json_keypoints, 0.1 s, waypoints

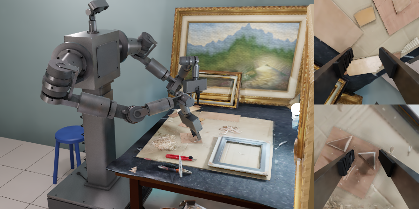R 549 86 28, 28 30 -91, 72 -69 0, 49. L 441 456 108, 0 0 -100, -68 -73 0, 50. Camera 935 -1679 884, -32 88 -34, 94 34 0
{"right": {"points": [515.2, 50.4, 137.2, 524.3, 110.2, 27.9, 574.1, 62.6, 27.8]}, "left": {"points": [441.3, 456.2, 227.6, 417.5, 431.0, 107.6, 465.2, 481.8, 107.7]}}

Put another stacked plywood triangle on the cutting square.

{"right": {"points": [500.5, 22.0, 160.5, 509.6, 80.9, 51.0, 558.3, 34.6, 50.8]}, "left": {"points": [441.3, 455.7, 228.0, 417.6, 430.5, 107.9, 464.9, 481.0, 108.0]}}
